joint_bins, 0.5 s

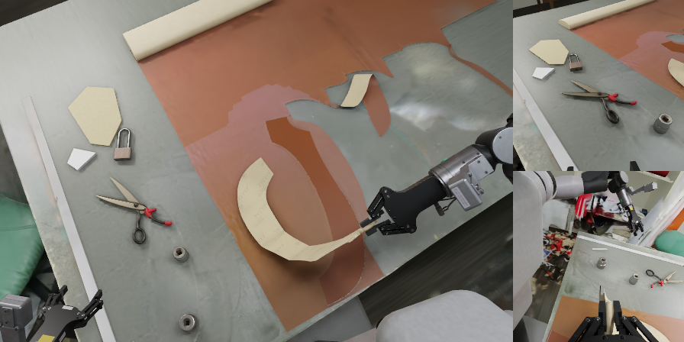R joints 48 62 -21 -124 59 34 68, 252 -38 327, -12 92 -38, 94 23 24, 9. L joints 43 59 -63 -91 -32 32 -72, 359 533 146, 70 -38 -60, -48 -88 0, 70. Camera 154 210 959, 39 -14 -91, -34 -94 0

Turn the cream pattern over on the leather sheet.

226 95 117 137 134 186 106 0 128 128 128 128 128 128 128 255
